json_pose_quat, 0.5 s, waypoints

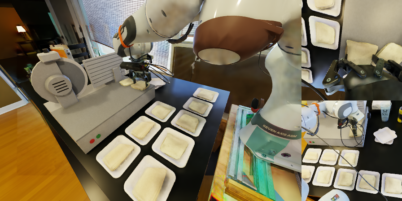R 652 17 117, -1 1 -100, 98 18 -1, 88. Camera 198 494 473, 50 -63 -59, -80 -60 -4
{"arm": {"position": [0.652, 0.017, 0.117], "rotation": [0.007, -0.639, -0.769, 0.000], "gripper": 0.088}}

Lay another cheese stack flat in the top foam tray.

{"arm": {"position": [0.653, 0.020, 0.117], "rotation": [0.001, -0.645, -0.764, -0.001]}}
